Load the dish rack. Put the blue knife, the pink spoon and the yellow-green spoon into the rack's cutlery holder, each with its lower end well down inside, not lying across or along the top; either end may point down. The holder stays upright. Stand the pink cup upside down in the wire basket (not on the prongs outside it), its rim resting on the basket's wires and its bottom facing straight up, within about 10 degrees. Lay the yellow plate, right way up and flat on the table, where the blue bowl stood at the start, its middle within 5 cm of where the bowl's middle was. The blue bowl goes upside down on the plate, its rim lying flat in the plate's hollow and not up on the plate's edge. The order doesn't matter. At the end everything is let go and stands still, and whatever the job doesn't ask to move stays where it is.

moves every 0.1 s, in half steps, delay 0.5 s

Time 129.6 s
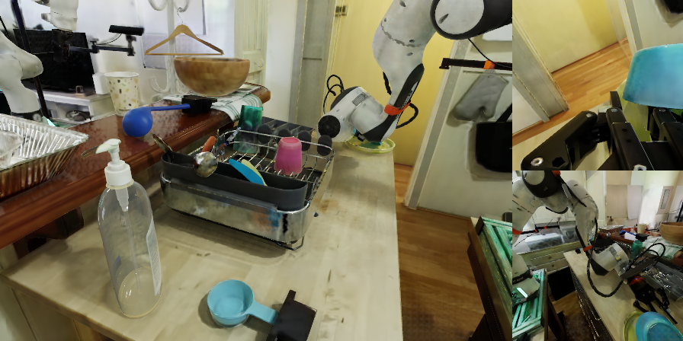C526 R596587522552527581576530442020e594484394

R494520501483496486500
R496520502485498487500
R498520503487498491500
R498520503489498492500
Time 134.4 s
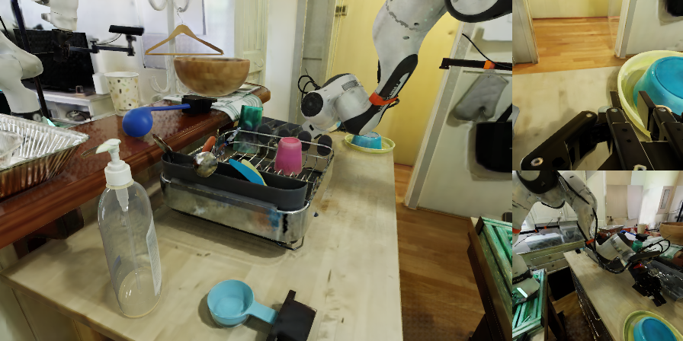C526 R582584515551548571584491446020e598477392

R485484504447482516500
R488484506448482514500
R493484507447484511500
R493484510447484511500
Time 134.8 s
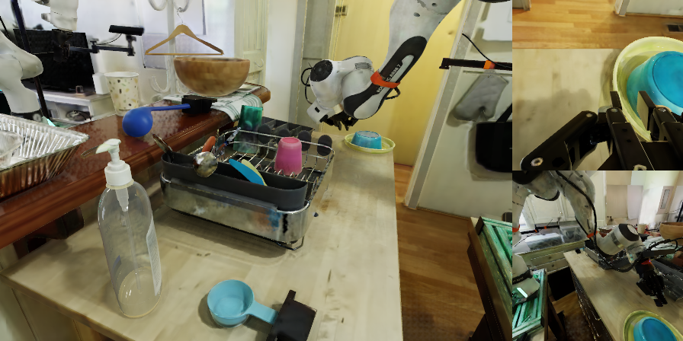C526 R584583515545570556586482453020e607472396

R491486513447484511500
R490494517447484511500
R489502522447486511500
R491512523457488508500
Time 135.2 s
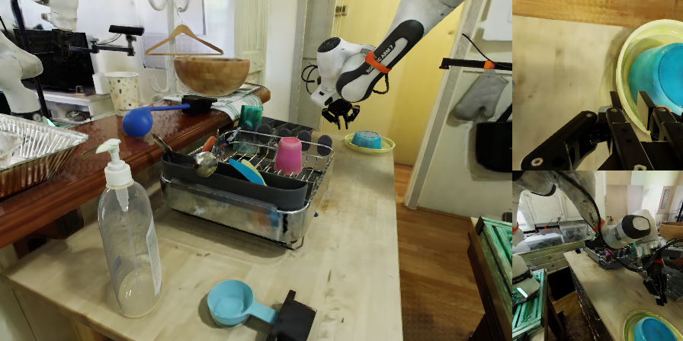C526 R583582515536586537591477465020e614472401

R491520523467490508500
R493524520475492507500
R494524515478492506500
R495516514484494506500
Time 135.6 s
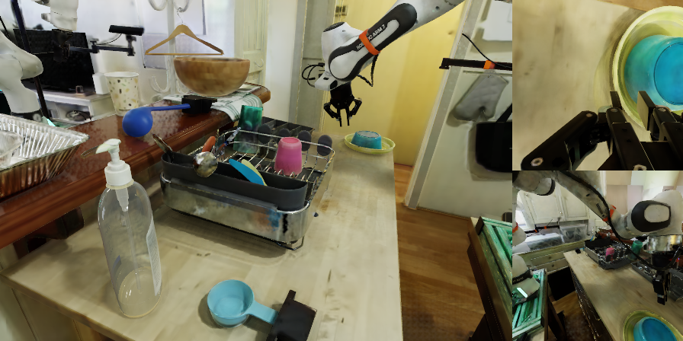C526 R584580514530594514594474477020e618475406

R495506514489496505500
R495500514495498504500
R496494512
R497492510
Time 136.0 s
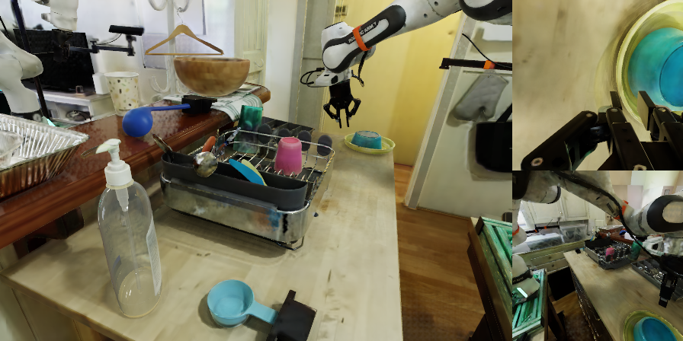C526 R584583515527596501595473484020e619483412

R499492509
R500494507
R501496506
R502498504
